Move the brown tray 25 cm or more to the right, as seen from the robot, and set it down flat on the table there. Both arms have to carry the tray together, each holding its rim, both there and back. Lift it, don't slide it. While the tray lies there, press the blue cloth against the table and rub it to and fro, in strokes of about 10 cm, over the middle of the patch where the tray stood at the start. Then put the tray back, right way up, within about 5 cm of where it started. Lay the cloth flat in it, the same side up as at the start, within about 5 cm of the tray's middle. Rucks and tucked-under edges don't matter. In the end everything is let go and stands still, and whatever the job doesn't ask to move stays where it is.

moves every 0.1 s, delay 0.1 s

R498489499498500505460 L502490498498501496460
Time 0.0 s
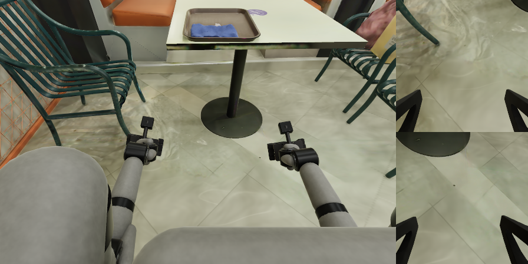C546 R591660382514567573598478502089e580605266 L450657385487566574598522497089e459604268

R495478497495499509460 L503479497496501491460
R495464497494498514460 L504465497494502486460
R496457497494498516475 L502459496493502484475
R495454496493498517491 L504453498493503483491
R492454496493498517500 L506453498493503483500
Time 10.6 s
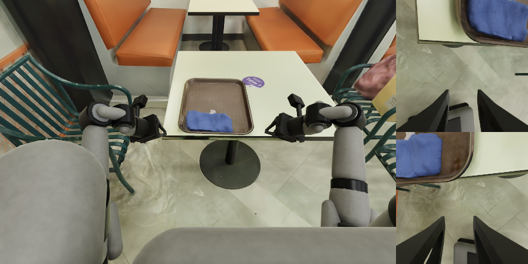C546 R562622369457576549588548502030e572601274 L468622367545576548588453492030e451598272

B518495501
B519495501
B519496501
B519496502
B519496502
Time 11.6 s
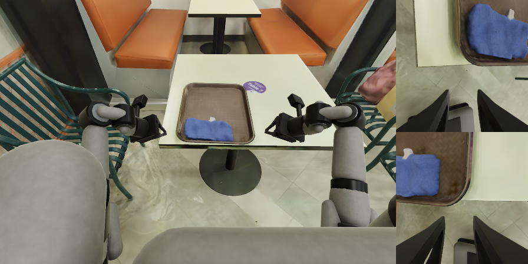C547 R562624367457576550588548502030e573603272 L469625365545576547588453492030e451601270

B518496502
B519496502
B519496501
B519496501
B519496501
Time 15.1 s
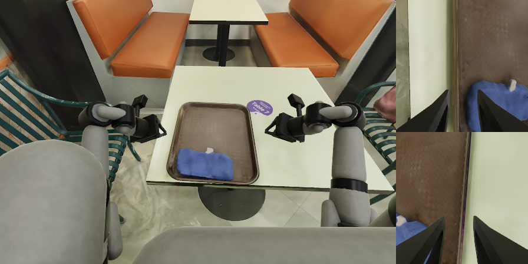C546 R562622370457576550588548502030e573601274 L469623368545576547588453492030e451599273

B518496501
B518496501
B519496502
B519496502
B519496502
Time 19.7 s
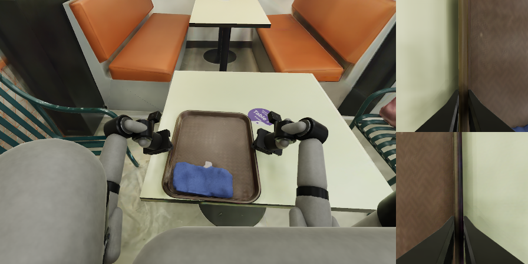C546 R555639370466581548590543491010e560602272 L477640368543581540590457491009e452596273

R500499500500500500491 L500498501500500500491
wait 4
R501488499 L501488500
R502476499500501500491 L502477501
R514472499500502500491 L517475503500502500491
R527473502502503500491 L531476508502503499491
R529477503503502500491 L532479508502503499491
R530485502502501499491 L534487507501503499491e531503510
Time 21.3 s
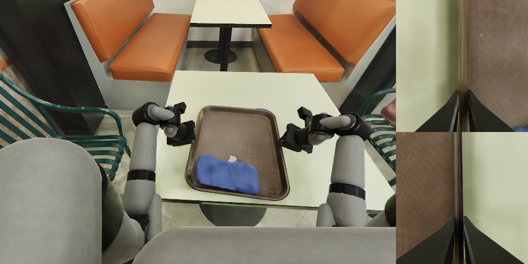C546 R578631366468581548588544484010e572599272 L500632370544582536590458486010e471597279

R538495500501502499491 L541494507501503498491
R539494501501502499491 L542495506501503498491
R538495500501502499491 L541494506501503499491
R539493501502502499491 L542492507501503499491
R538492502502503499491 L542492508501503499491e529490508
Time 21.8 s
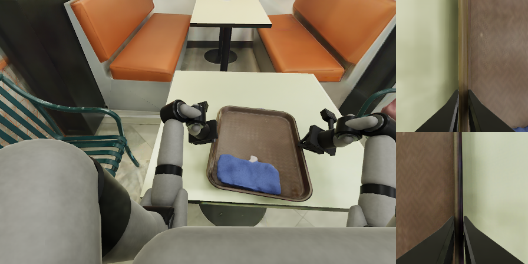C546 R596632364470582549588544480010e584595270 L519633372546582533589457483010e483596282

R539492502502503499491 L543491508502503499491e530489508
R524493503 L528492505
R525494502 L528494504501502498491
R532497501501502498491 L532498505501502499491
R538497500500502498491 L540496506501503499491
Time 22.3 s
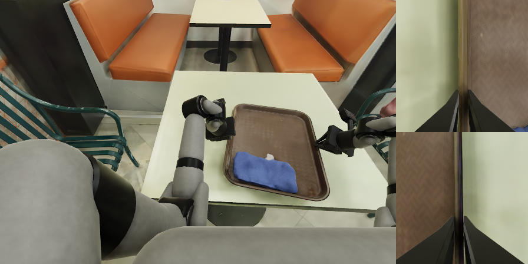C546 R610632364471581551587545478010e594590269 L533632374547582532588457480010e492592285

R525495502e521483497 L527492506e518489506
R518497504502501498491e518486496 L521496506502502499491e514491504
R515503502 L519504505
R516508499 L518508503501502499491
R513508499500501499491 L515505502
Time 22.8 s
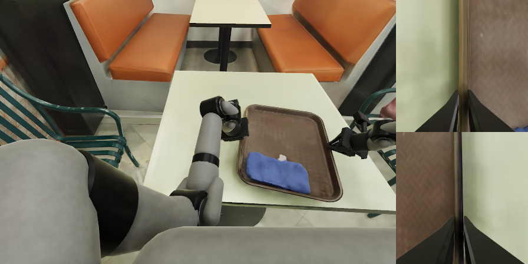C546 R621634363473581552586544475010e602585268 L544635375548582531587457477010e497589287

R510502501 L512499504
R506500503 L509499504
R504501504 L506500504
R502503503 L504500504
R500503502 L503502503
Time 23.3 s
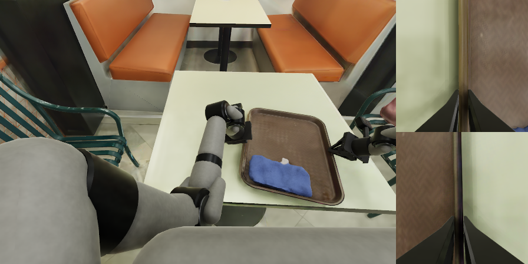C546 R624638363474581552586544474010e603583267 L547639376548582531587457476010e498588288

R500505501 L503503502
R500505500e505496498 L503503501
R499503499e505496498 L502501500
L502501499
L502500499
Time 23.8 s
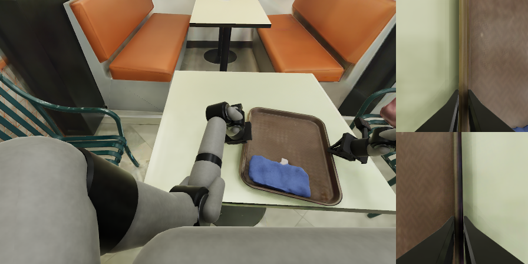C546 R624639364474581553586544475010e604582267 L548640377549581532587457476010e497588289

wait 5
R500499500500500500536 L501500500499501499521
R500499500500500500536 L501499500500501499521
R501499501500500500529 L499500499500500500518
R502498501501501500508 L498498501
R502498500 L499498501
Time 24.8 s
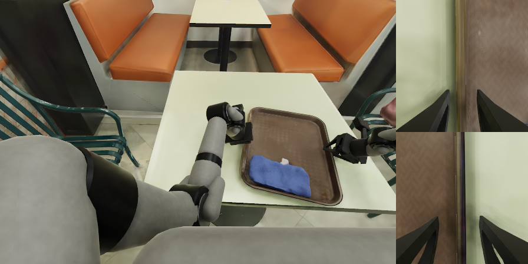C546 R623640364474581553586544475043e604582267 L549640376550581531586456475029e497588289

hold
R501498500
hold
hold
R505485499 L496492501
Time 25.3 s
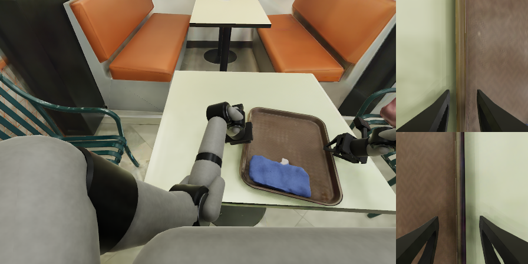C546 R624639364474581553586544475043e604582267 L549640376550581531586456475029e497588289

R510471497 L493485502
R510475497 L495487502
R500481496500494497500 L491485501
R488485493500488497500 L485478501
R484489493501482497500 L473480501
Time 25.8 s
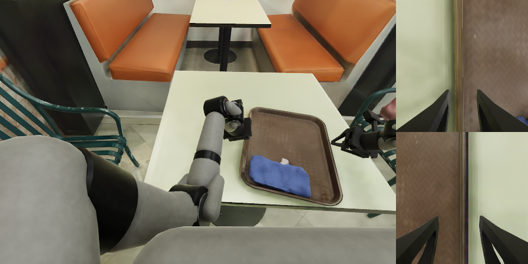C546 R625630363473580553588543479043e607580266 L546633377550581531586456474029e497588289

R487498492500481496500e524472490 L466489498500499500500
R491500493501481495500 L461498496499497501500
R492495494501481495500 L462500495499497500500
R491495495502480494500 L464499494
R490497495502480494500 L462502493498498500500
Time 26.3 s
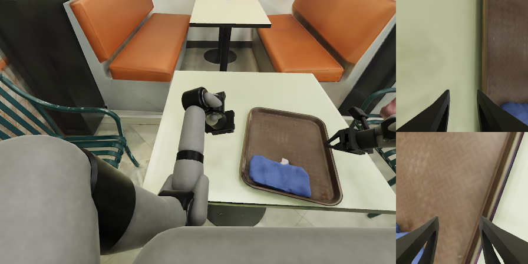C546 R617629360461581543592539510043e616569262 L529627377549580534587457476029e490591287

R491494496502480495500 L462502493499497500500
R491493497502480495500 L464499494499497499500
R491494497502480495500 L463500493499497500500
R489494497502480495500 L460500494499497501500
R489495496502480495500 L461498495
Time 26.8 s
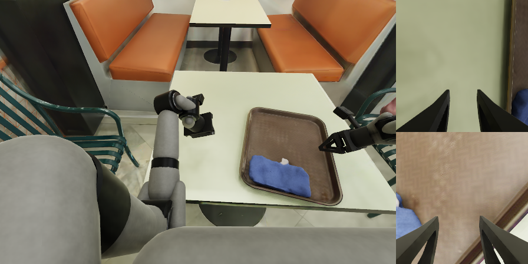C546 R610628358454583531585531543043e620560262 L512627374548580535587455481029e480595284

R489494496502480495500 L460500495499497501500
R490495495501480496500 L460497497500497502500
R489495495501480496500 L462495497501498501500
R489495496502480495500 L460496496500498501500
R489496495502480495500 L460496496500497501500
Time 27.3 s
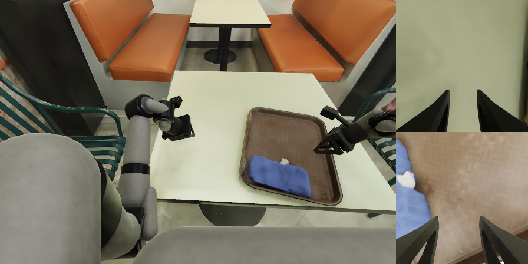C546 R603627356451586517567524570043e621555264 L493627372547581536588456485029e466595281

R486496493502480496500 L462496496
R484496491501481496500 L462496496500497501500
R477496487501484496500 L467496497
R472496485501487497500 L473496497
R472498484501490497500 L479496498500499499500
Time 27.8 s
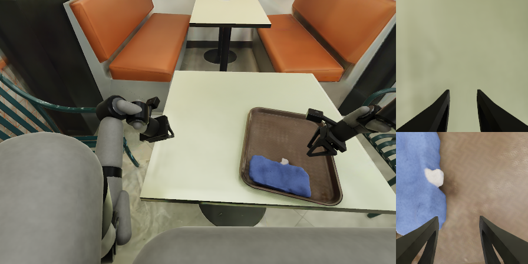C546 R595626353453588506545519587043e621552265 L477626370544581538590457489029e455594279

R482500488500493497500 L483496499
R487500489500495497500 L488496500
R489501489499496498500 L490497500500499500500
R489500490500495498500 L489496500
R493502491500496498500 L492497500
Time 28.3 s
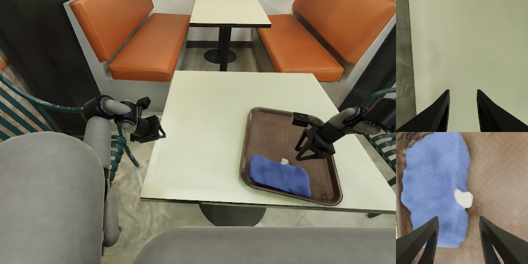C546 R581624348454589500532516593043e622550264 L469625369543581539590457490029e450592277

R495501493500497498500 L493497500
R497502493 L494497500
R497501494500498498500 L494497501
R497501494 L495497501
R497502494499498498500 L495496501501499499500
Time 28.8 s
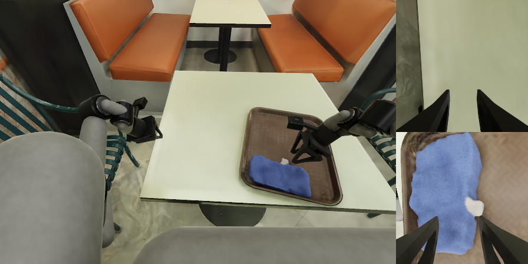C546 R578624345455589499528515595043e622550263 L467625369543582538590457490029e448592277

R497502494 L495496501
R499501496 L497498500
R500500498
R502501498 L499498501
R502501498 L499498501
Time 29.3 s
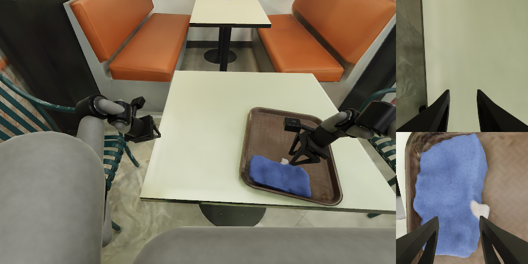C546 R576624344456590498527515595043e622550263 L465625369543581539590457490029e448591277

R502501498 L499498501
R502501498
R502500499
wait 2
R502511498500499499540
R502522497500498499540
R499526497500498501532
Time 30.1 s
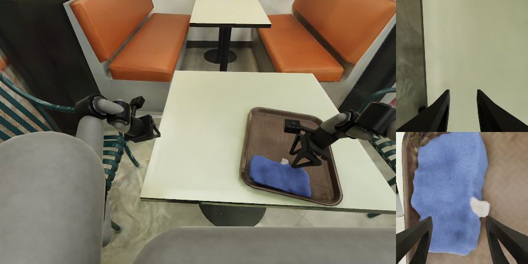C546 R577625344458591498527515595057e622550263 L465624369543581539590457490029e447591277

R496523496500499502513
R496514498500499501505
R497510497
R497508497
R497508495
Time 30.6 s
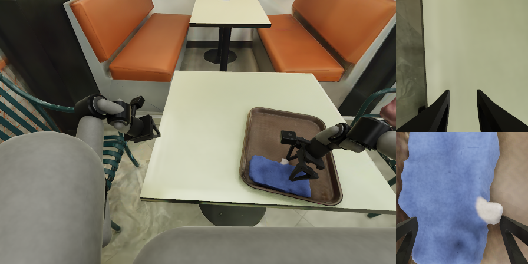C546 R577635341458591496525516596088e621555263 L465624369543581539590457490029e447591277

R497507496
R497505497
R497505498
R497506497
R497507497
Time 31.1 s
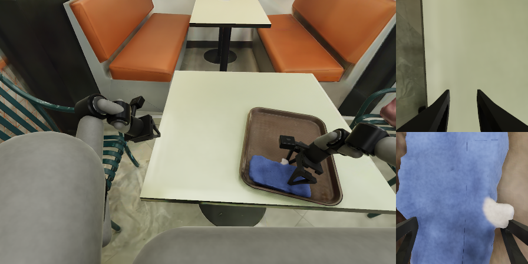C546 R577638340458591496525515596088e620557262 L465624369543581539590457490029e447591277

R497505497
R497503497
R497503497
R497503497
R497503497
R497503497
R497503497
R498502497
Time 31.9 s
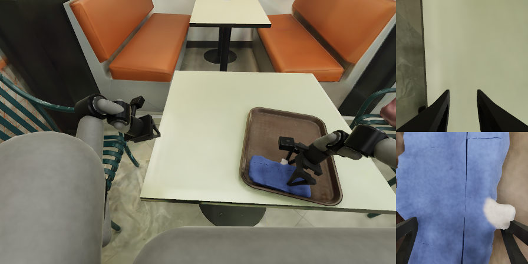C546 R576639340458591497525514596088e620557262 L465624369543581539590457490029e447591277

R498502498
R499502498
R498502497
R498502497
R499502498
R499502497
R499502497
R499502497
R498502493500500500460
R497501489500500500460
R499502489500501500460
R503502490500501499460
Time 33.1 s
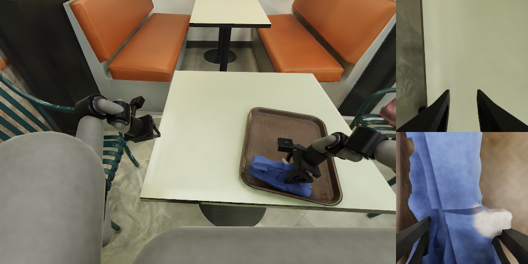C546 R574639338456590497524514596056e621556261 L465624369543581539590457490029e447591277

R502502490499501499460
R502501489498501499460
R502500490498501499460
R503500491
R503500494499501499460
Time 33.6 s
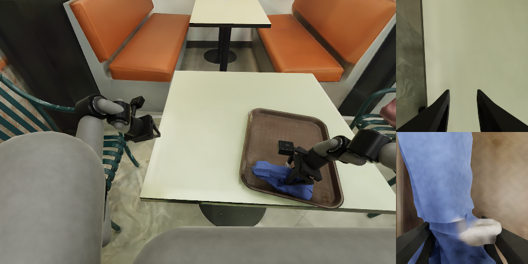C546 R574638335457590498524514596043e622554260 L465624369543581539590457490029e447591277

R502499494499500500461
R502499496499500499461
R502499497499500499461
R502499498
R502499498
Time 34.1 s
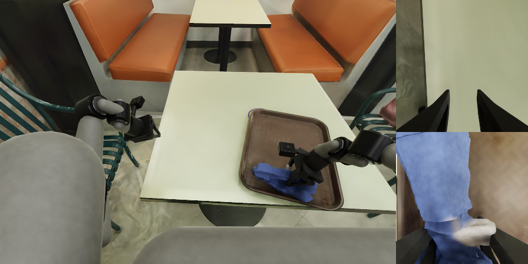C546 R574638334457590498524514596039e622553259 L465624369543581539590457490029e447591277

R502499499
R502499499
R502499499
R502499499
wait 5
R502486507500500500504
R503473514
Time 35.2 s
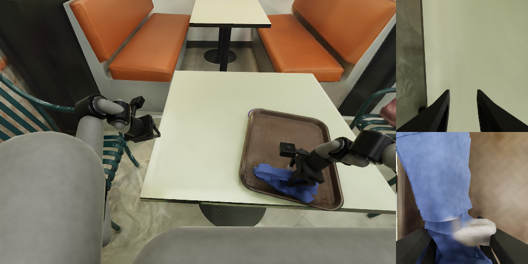C546 R575638333458591497525515596039e623551259 L465624369543581539590457490029e447591277

R505457524
R506444535503500500500
R502440537503500500500
R497441535
R479461524503499501500
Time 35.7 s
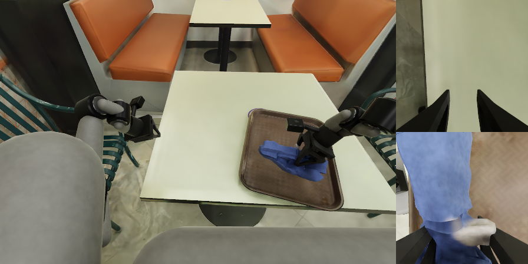C546 R577619342458591495526517595039e623546263 L465624369543581539590457490029e447591277

R467480514503500501500
R457492504
R467494502501498502500
R470492505503498500500
R467492506504499499500
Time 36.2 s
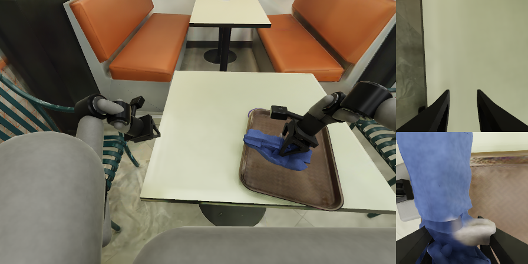C546 R564614345457590494527518595039e619551269 L465624369543581539590457490029e447591277

R455495502503498502500
R467494504503499502500
R470494506503499501500
R466494505503499500500
R457495503503499501500
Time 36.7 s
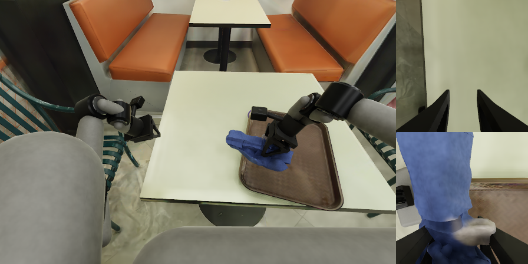C546 R549615344458590494527518595039e615556274 L465624369543581539590457490029e447591277

R468494505503499501500
R469493506504499501500e486503516
R466494505503500500500e483504518
R459495503
R468494505503499501500
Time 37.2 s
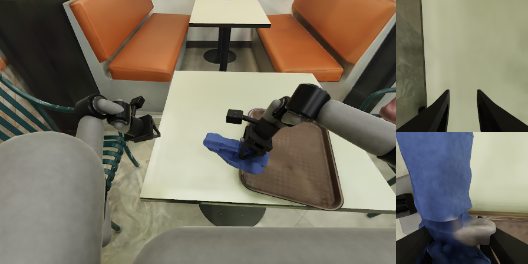C546 R535616343458591495527518595039e608560281 L465624369543581539590457490029e447591277

R469495506503500501500
R467497505
R458497502
R468495504503499501500
R478508507503499501500
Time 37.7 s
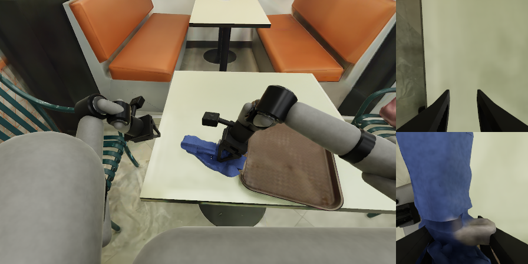C546 R517617342457590494526518595039e597567288 L465624369543581539590457490029e447591277

R485522509503500500500
R484529507
R487529507e488508502
R494525514e492504502
R499518514
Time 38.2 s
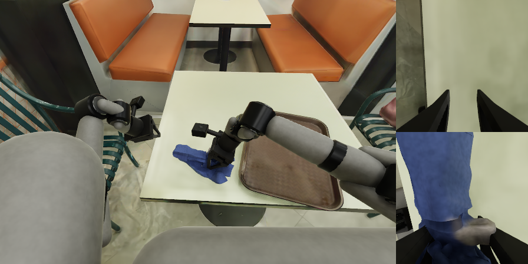C546 R512630344458591495527517595039e591572289 L465624369543581539590457490029e447591277

R498509516
R497505517
R499505517
R498502515
R496498512
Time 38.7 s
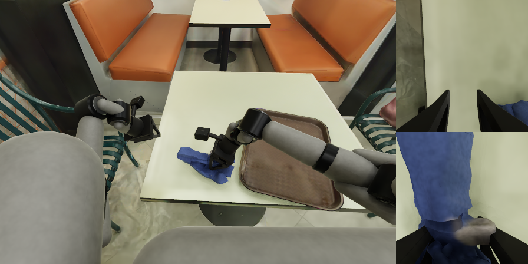C546 R514638349459591496527516595039e589573290 L465624369543581539590457490029e447591277

R496497511
R498498512
R500500512
R501501513
R502503512
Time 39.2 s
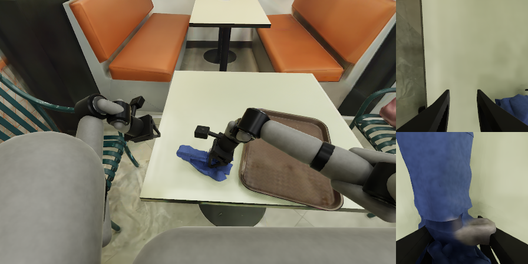C546 R513639352457590496526516595039e588573291 L465624369543581539590457490029e447591277

R502503509
R502501506
R503501505
R503501505
R503501505
R503501505
R503501505
R503501505
R503501505
R503501505
R503501505
R503501505
R503501505
R503501505
R505502513
R507503521
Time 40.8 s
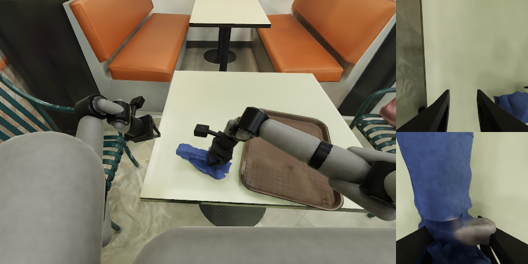C546 R512639353456590496525517595039e586573292 L465624369543581539590457490029e447591277

R512504532
R516503539
R516503538502502497500
R516503537502501497500
R513503536
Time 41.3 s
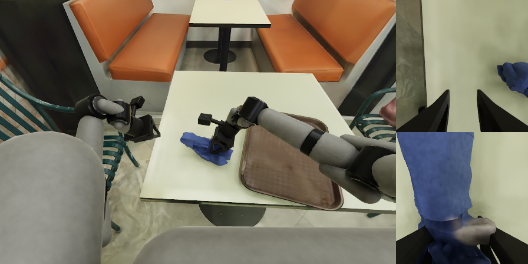C546 R515639366456590497526516595039e582570297 L465624369543581539590457490029e447591277

R515503535
R512503527
R509503522
R505503505
R501503489
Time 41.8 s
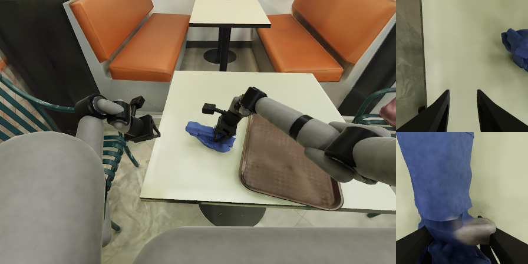C546 R520639381456590497525515596039e573566303 L465624369543581539590457490029e447591277

R497504473
R494504465
R495505466
R494504467
R494504465
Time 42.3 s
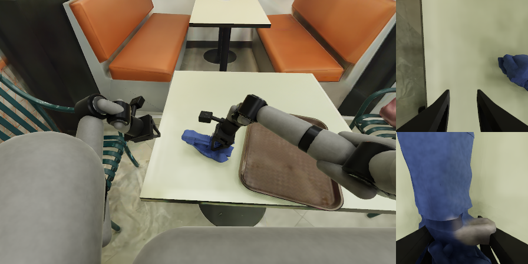C546 R517639370457590498525514596039e580569298 L465624369543581539590457490029e447591277

R494505465
R495504472
R498504477
R501504493
R505504508
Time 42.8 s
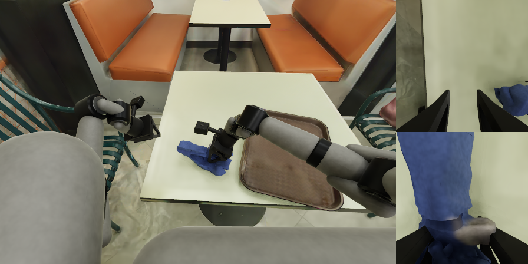C546 R513639356457590499526514596039e586572293 L465624369543581539590457490029e447591277

R510503526
R513503537
R515503538
R516503537
R514503536
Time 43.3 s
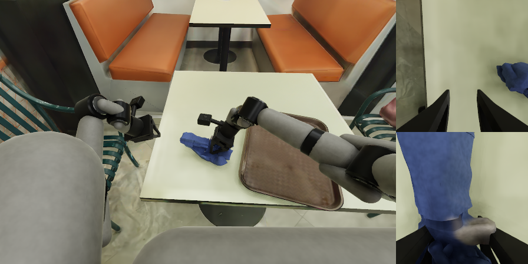C546 R516639368456590496525516596039e581569297 L465624369543581539590457490029e447591277

R515503535
R512503527
R509503522
R504503505
R501503489
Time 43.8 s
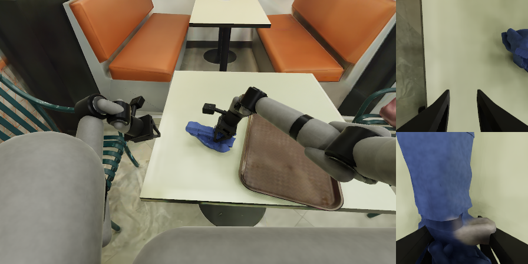C546 R520639381456590497525515595039e573565303 L465624369543581539590457490029e447591277

R497504473
R494504465
R495505466
R494504466
R495504465
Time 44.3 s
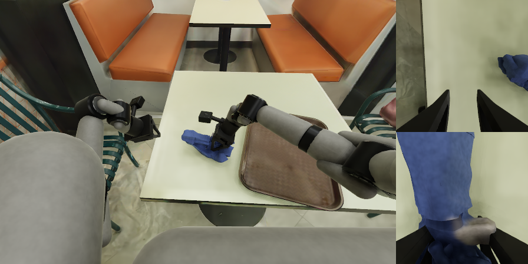C546 R516639369457590499526514596039e581569297 L465624369543581539590457490029e447591277

R495505465
R495504472
R497504477
R501504493
R504504509
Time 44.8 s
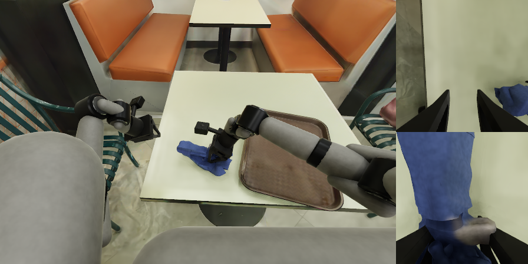C546 R513639356457590499526513596039e586572293 L465624369543581539590457490029e447591277

R510503527
R513503537
R516503537
R516503536
R515503537
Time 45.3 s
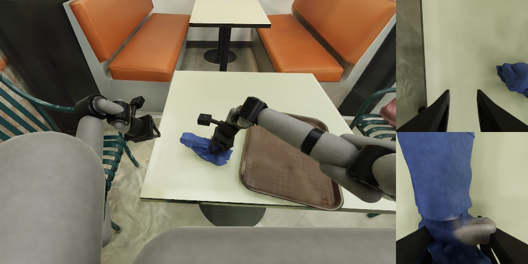C546 R516639368456590496525516596039e581569297 L465624369543581539590457490029e447591277

R514503535
R512503527
R509503522
R505503505
R500503489
